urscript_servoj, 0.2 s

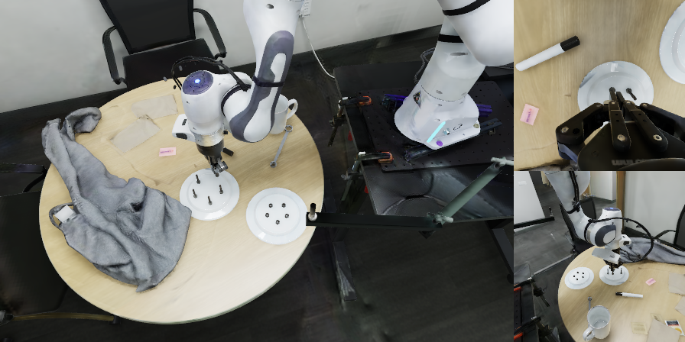R joints -15 50 11 -111 -23 159 -13, 582 -25 85, -1 0 -100, -41 91 1, 7. Camera 546 524 925, -9 -53 -85, -99 16 0
servoj([-0.2699, 0.8671, 0.1880, -1.9359, -0.3941, 2.7833, -0.2230])
rq_move(236)

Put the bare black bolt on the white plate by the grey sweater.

servoj([-0.2482, 0.9386, 0.1692, -1.8689, -0.3882, 2.7915, -0.1937])
rq_move(254)
